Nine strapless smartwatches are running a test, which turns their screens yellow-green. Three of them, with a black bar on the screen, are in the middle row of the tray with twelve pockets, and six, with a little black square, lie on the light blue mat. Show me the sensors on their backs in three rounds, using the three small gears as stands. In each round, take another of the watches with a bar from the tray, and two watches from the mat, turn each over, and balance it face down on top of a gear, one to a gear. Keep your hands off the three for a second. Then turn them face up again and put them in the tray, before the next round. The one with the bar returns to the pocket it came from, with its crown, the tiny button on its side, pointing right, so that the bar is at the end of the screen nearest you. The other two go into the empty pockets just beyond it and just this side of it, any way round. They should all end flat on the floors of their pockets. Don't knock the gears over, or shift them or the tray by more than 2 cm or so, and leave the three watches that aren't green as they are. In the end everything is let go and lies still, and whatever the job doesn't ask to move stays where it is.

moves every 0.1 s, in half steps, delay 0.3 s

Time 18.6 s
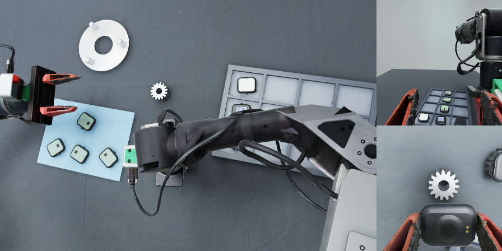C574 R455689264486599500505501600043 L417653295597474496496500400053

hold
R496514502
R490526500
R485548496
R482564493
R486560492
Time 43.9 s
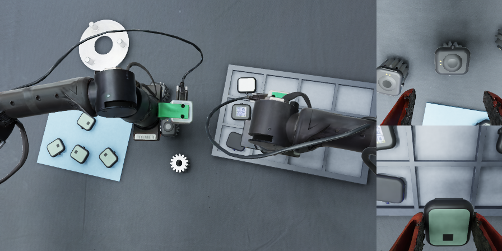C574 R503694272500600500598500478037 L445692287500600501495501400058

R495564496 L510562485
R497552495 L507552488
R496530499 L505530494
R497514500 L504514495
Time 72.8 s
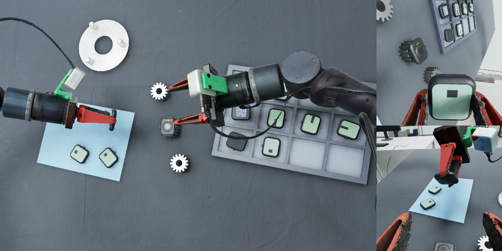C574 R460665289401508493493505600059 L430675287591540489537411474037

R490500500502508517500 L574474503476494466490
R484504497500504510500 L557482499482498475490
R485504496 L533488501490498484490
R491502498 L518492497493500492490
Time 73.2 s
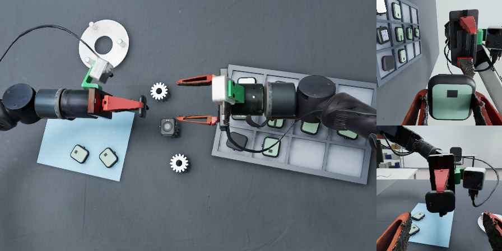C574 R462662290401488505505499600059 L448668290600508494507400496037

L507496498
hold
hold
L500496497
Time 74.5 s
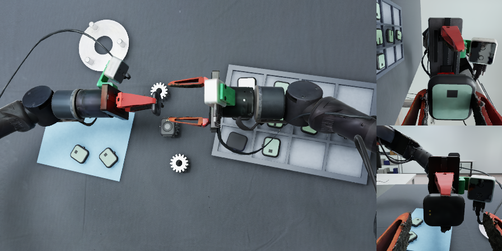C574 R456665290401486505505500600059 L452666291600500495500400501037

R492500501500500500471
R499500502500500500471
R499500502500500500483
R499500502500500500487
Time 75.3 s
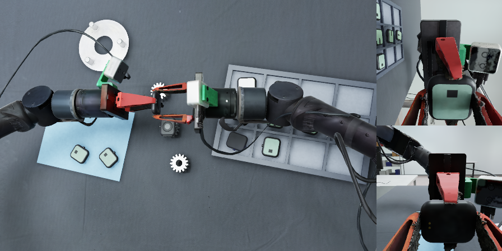C574 R450666290401485504504501600043 L452666290600500495500400501041

R531502497498498496490 L464500507510498500500
R539506493496494489490 L450500508517498498500
R531512481492484468490 L438496510545498495506
R518512471489476453490 L433494513570496492506
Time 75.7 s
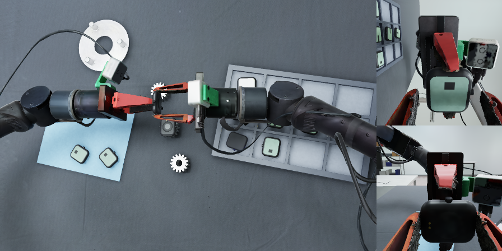C574 R452666290401486503503502600043 L449666290600500494499400498053

R509506469495472442490 L424490518586492489500
R506512464497468436490 L418488519595490487500
R504512463504470434490 L417488518597488488500
R503514458508472435490 L418490519596488489500
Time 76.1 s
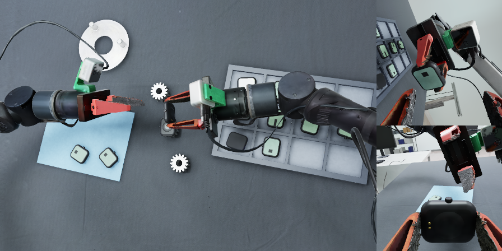C574 R456672284402517488491515598043 L438663290600495493492413451058

R495512455516478436490 L425490517584488491500
R492514455521486435490 L433490516574488490500
R495512455526494436490 L449492513556490494500
R495514455527500434490 L462496513539490496500
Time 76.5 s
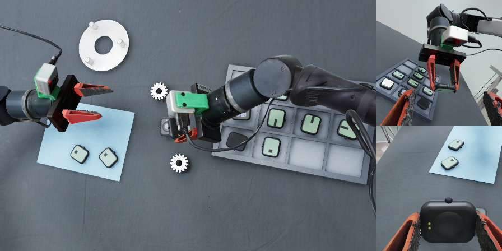C574 R458677277424561475485521597043 L424661292599489494490466406058

R493514458526504439490 L475498508522494498500
R488512460525506446490 L485500506508496499500
R482516468520506459490 L492502507
R474522474514504470490 L493502505
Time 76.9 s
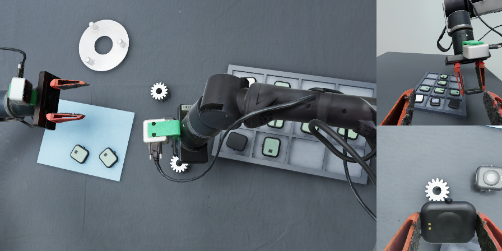C574 R459682269462592489498511599043 L417659293599486494494498400058

R475526483507504482490 L496502505
R473524486503500493490 L496502505
R485514496 L496502505
R493508502 L497502503
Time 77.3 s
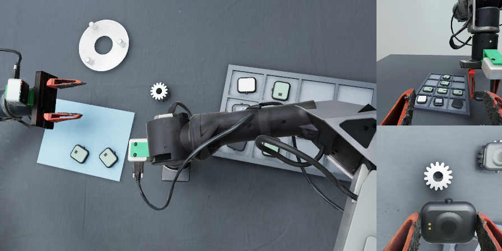C574 R456686265484599500505501600043 L416659293599486495495500400058

R499504504
hold
hold
hold
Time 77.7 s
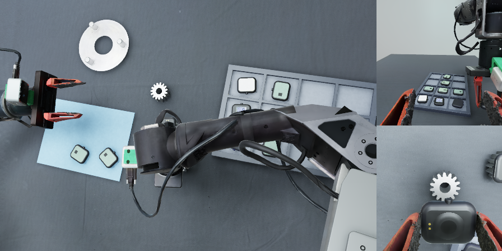C574 R454688264485599500505501600043 L416659294599486495495500400058

hold
hold
hold
hold
R497512500
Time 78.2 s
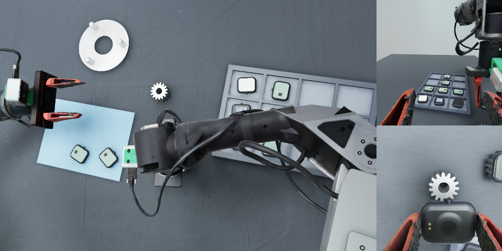C574 R454688264485599501505500600043 L416659294599486495495500400058

R493526499
R490550497
R485566496
R489562494
R489550494
R494528498
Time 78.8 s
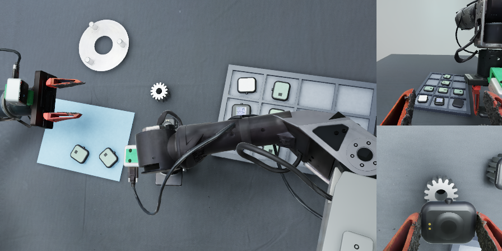C574 R453697265486599502505499600043 L416659294599486495495500400058

R496514499
R496504499499498502516
R497498500500498500516
R500480500500498500512
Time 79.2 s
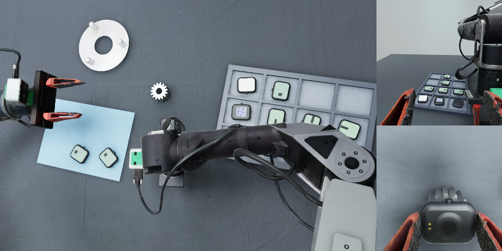C574 R452704264486599501505500600043 L416659294599486495495500400058

R503464500
R519446505500508500500
R535438508500516500500
R582460522495546496492
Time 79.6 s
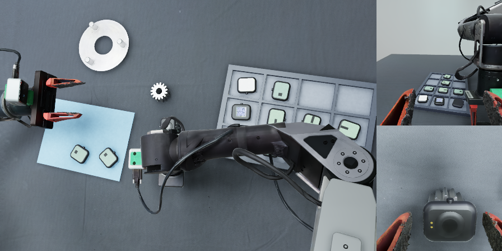C574 R452702264486599500504501600058 L416659294599486495495500400058

R620482529491572495492
R655500537489592494495
R671504539489602491500
R678504540489606491500
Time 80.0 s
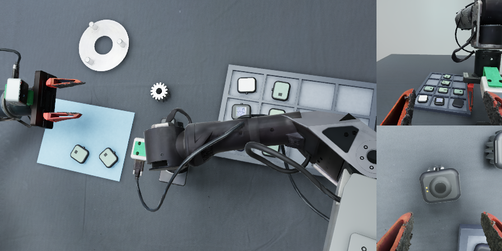C574 R463694267488599501535504594051 L416659294599486495495500400058

R675504540493606492500
R671504539495604491500
R663502536495600493500
R640502533497586495500
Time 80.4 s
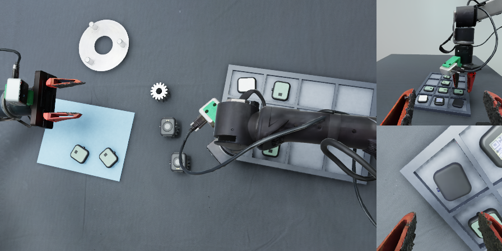C574 R494695274493600500589506546051 L416659294599486495495500400058

R624502528499574494500
R579510520500556497500
R546516516500542497500
R512522510498526499500
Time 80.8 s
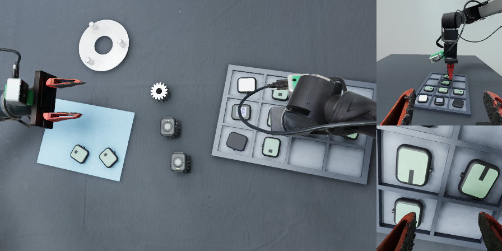C574 R521697280499600500599501485051 L416659294599486495495500400058

R493524505500512500500
R485516503
R489508501
R493504502
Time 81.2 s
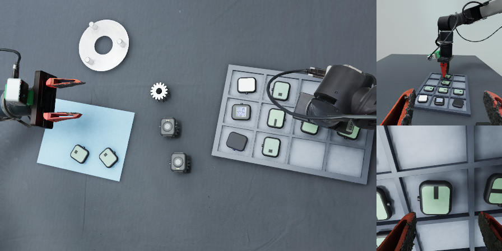C574 R527700283500600500594500465051 L416659294599486495495500400058

R496502502
hold
hold
hold
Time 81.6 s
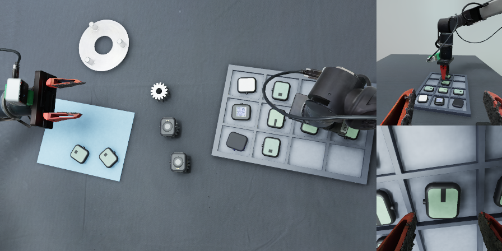C574 R525701283500600500594500465051 L416659294599486495495500400058

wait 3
R500510500
R498522499
R498532496
R497534497
R498524499
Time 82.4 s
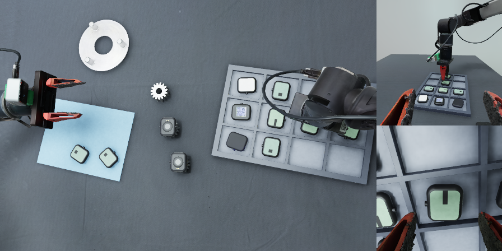C574 R526703283500600501593500464051 L416659294599486495495500400058

R498514499
R497506500499498502488
R498502499499498502488
R498502499500498500493
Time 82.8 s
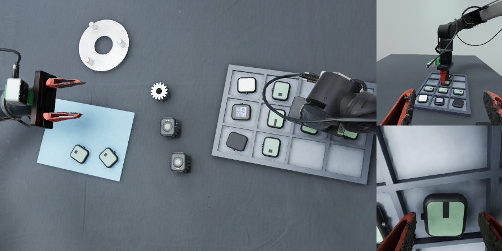C574 R525708283500600500593500464051 L416659294599486495495500400058

R498504499
R497508497
R500512497
R500508497
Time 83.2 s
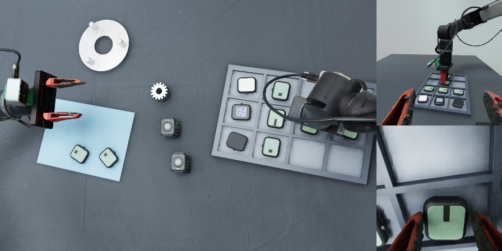C574 R525708283500600501593501464039 L416659294599486495495500400058

R500504500
R500502500500500500485
R500502500500500500485
R498502499500498500487
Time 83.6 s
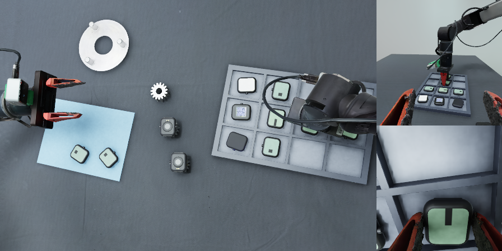C574 R525710283500600500593500465039 L416659294599486495495500400058

R498502499500498500488
R500492500500500500488
R500484500
R494464501499498504490
R486448502498496509490
R458438507499492527490
R431440509498488544490
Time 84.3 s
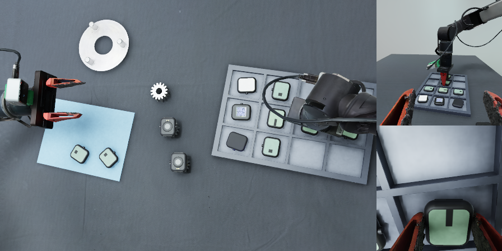C574 R524708282498600499594502465037 L416659294599486495495500400058

R405438513498486560490
R391434518499486568490
R388432521502490571490 L506500499
R384434520502492571490 L513502500
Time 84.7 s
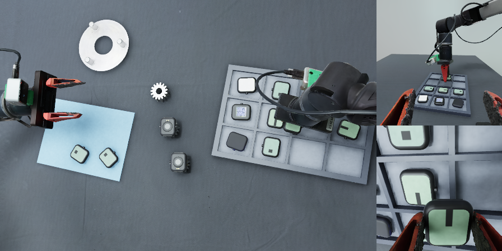C574 R509697283469595495592529475037 L416659294599486495495500400058

R378436518507494572490 L541504497
R374438517508498573490 L566508494
R378442512509502572490 L587508488
R379444511513504570490 L591510486
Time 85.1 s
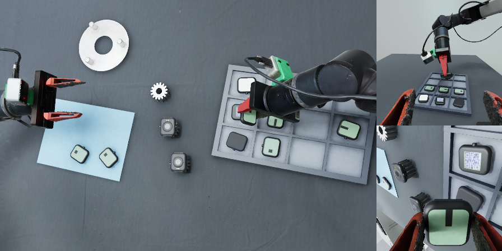C574 R486683287426567495567573484037 L417660295599487497497500400058

R388450508514504562490 L586512489
R400456507512506556490 L581514488
R424466506507504542490 L563512489
R442474502505502529490 L547510489
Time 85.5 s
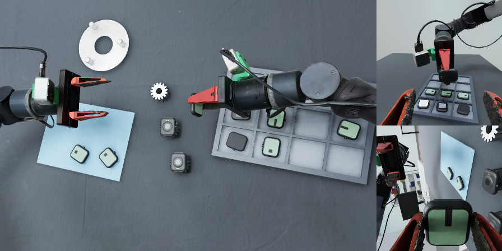C574 R463671290403524502523597495037 L432662294599487497497500400058

R468484502502502517490 L529508493
R483488499500500510490 L517506495
R494494501 L510502498
R497494500 L506502499
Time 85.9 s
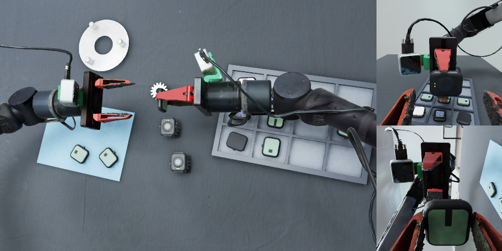C574 R451666291400502506502600500037 L441664293599486495495500400058

R498494499 L506502499
R500494500 L506500499
R500494500 L504500498
R500494500 L504500498
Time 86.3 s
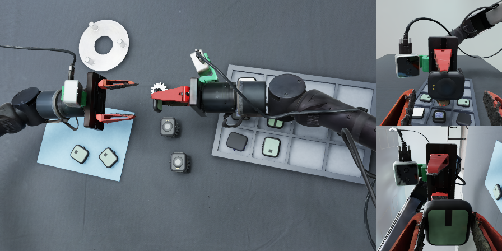C574 R450666292400500506500600501037 L441664293599486495495500400058

R500496500
hold
hold
hold
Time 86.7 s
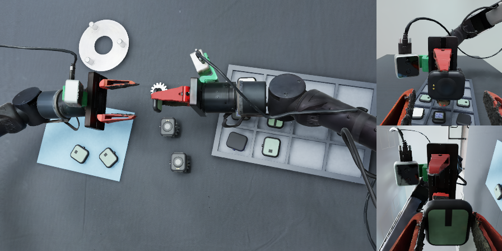C574 R450666292400500506500600500037 L442664292599486495495500400058

L516506500
L533512501
L548512498
L555510495
L541504497
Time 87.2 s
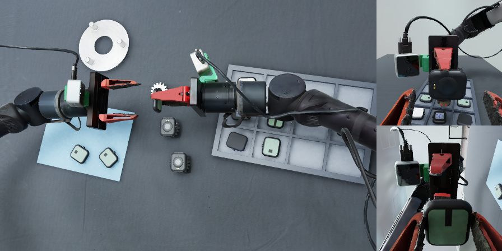C574 R450665292400499506500600500037 L444665293599486496495500400058

L525500497
L510500500501500498471
L502500501501500498471
L500500500500500500483
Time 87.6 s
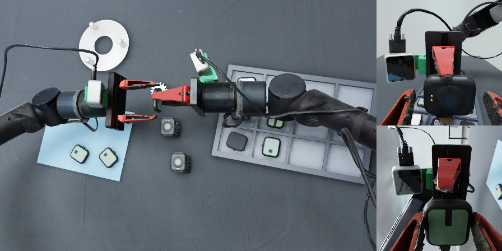C574 R450665292400499506499600500037 L452666292599486495495500400058

L500500500499500502487
R500498497500500500518 L498500499500500500487
R500498497500500500518 L497500500500500500487
R510500500500500500512 L489500501
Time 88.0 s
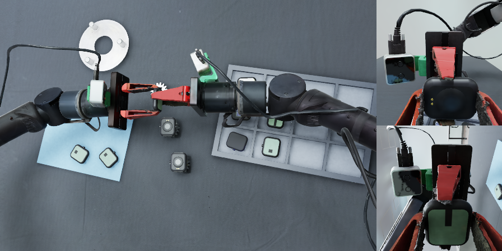C574 R450666292400500506500600500037 L452666292599485495495500400043

R521500499 L480500502
R542498498 L468502505497502507490
R562496499 L459504506493504512490
R592490497 L466508514481512533490
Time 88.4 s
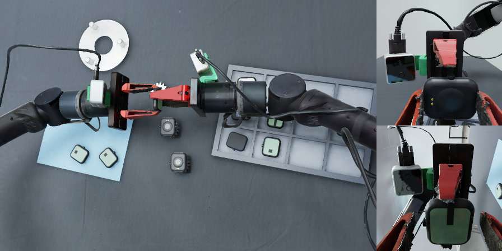C574 R451665291400499504499600500053 L452666292599485495495500400043

R609482492 L476512517472520552490
R617476494 L483506527474520564490
R616476496 L488508531475518572490
R593482495 L496504530484512574490
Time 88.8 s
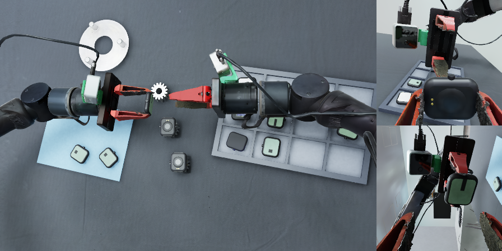C574 R465663289400498504498600500053 L446672292599507487488479403043

R574486498 L500504528491508575490
R544492499 L500504526498498573490
R526496503 L500506528507488572490
R513498503 L500506523512478571490
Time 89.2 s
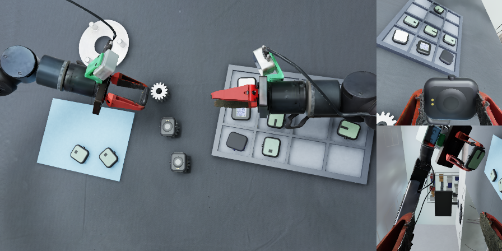C574 R482659287400498504498600500053 L441677297581553474499457410043

R509500502 L501508521518468571490
R507500503 L502508517520466562490
R506500502 L504508514520464555490
R506500502 L507516511517470542490
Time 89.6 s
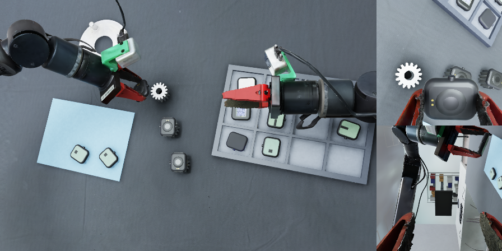C574 R485659287400498505498600500053 L438682303545589489540469413043

R506500502 L513520506513480531490
R506500502 L512524502506488518490
L511526499502494510490
L504518501
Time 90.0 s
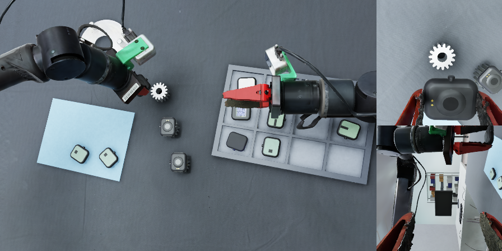C574 R485658288400498505498600500053 L437685306515599508565496424043

L502510501
hold
hold
hold
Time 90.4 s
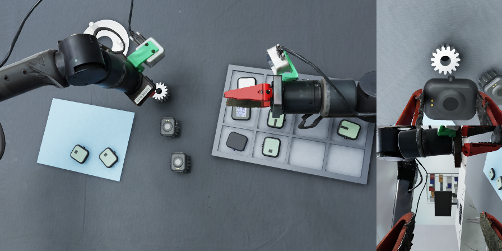C574 R485658288400499505499600500053 L439689305511599508567499426043

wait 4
L502514504
L503528505
L509556505498502499490
L512576504
L513572500
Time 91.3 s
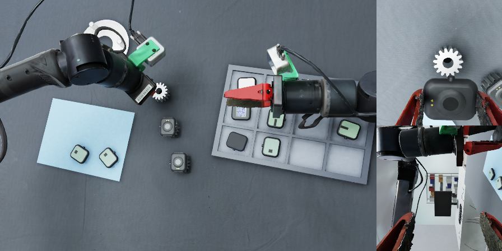C574 R485658288400499505499600500053 L438691307509599509568501426043

L512560494
L511534496
L507518498
L504504501501500498516
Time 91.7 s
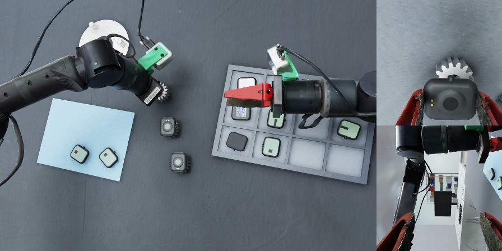C574 R485658288400499505499600500053 L440704308509599508567500426043

L502500501501500498516
L498476499501500498512
L495452496
L493426489500506500500
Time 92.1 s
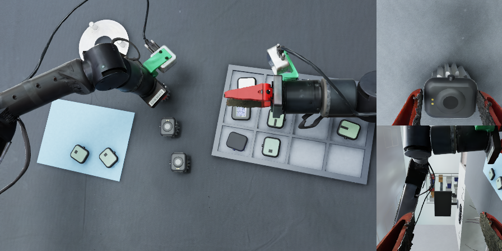C574 R485658288400499505499600500053 L440705308510599509567500426056

L488412483502510501500
L498434455503526500500
L504458431502540501500
L510480408499548502500
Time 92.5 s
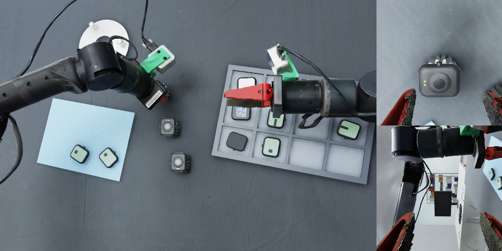C574 R485658288400499505499600500053 L441695304510599508564499423058

L515484402497552500500
L515486404498550499500
L513490408498546499500
L510494421498540499500
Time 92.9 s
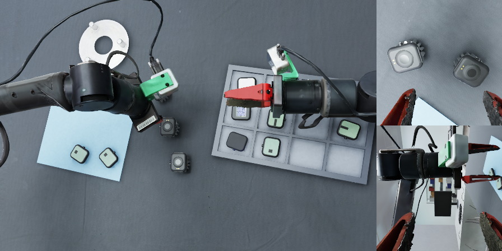C574 R485658288400499505499600500053 L444688288512599505536501407058

L509494431498536499500
L507504447500528500500
L507514457500522500500
L507522469498514499500
